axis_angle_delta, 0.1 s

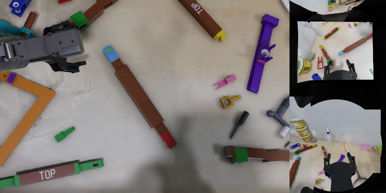R 472 -324 264, 93 27 -25, 28 -96 1, 72. L 450 220 162, 39 -68 -62, -92 -25 -30, 67. Camera 178 198 848, 24 -18 -96, 1 -98 18

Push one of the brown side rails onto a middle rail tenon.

left position: -0.1 -1.8 -1.1; rotation: 0.45 0.06 -0.89 9.6; gripper: 6.3
